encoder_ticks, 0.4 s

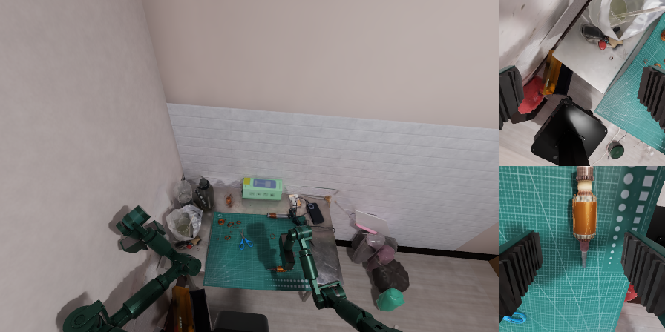R joints -56 94 87 -81 -1 114 101, 457 -184 126, 1 0 -100, -99 -15 -1, 56. L joints 13 107 -117 -111 71 143 12, 395 436 343, 30 -2 -95, 61 -77 21, 80. Camera -62 -4 1364, 70 3 -72, 9 -100 4
1406,3119,3039,1128,2034,3344,3198,56,2200,3269,713,782,2851,3676,2187,80

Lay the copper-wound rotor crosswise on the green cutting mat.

1411,3119,3039,1122,2035,3362,3198,56,2200,3269,713,782,2851,3676,2187,80
